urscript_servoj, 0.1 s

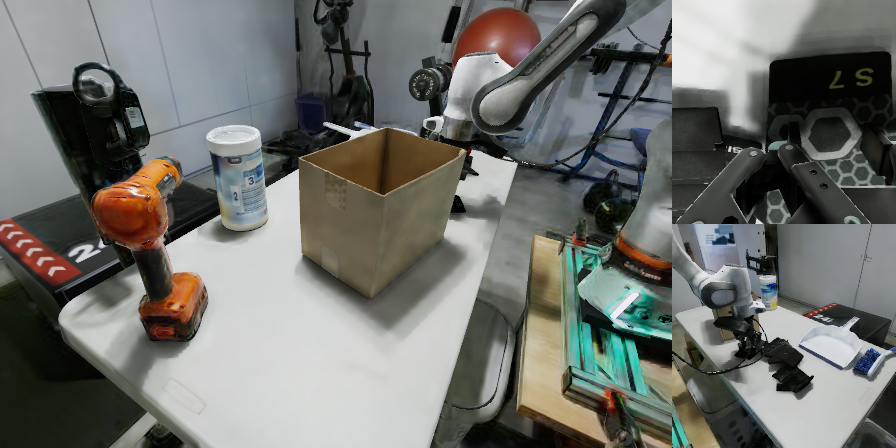R joints 16 -5 -25 -153 -3 149 -28, 415 -62 22, 0 1 -100, -35 93 1, 49. Camera 298 749 439, 39 -73 -56, -87 -49 3
servoj([0.2742, -0.0914, -0.4333, -2.6621, -0.0465, 2.5998, -0.4907])
rq_move(114)

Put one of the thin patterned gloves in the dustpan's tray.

servoj([0.2788, -0.0521, -0.4352, -2.6611, -0.0258, 2.6306, -0.5098])
